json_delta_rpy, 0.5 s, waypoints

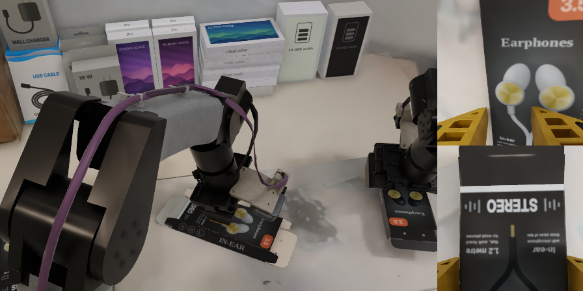R 298 -342 58, 35 -18 -92, -38 -92 3, 71. L 338 -55 35, 4 -22 -97, -77 61 -17, 31. Camera -77 76 620, 68 -18 -71, -25 -97 0

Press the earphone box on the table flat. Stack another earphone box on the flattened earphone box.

{"right": {"position": {"x": 0.8, "y": -0.3, "z": 0.5}, "rotation": {"roll": -0.1, "pitch": -0.2, "yaw": 0.0}, "grip": 0.75}, "left": {"position": {"x": 1.3, "y": -1.5, "z": 37.2}, "rotation": {"roll": 0.0, "pitch": 0.1, "yaw": 0.2}, "grip": 0.32}}
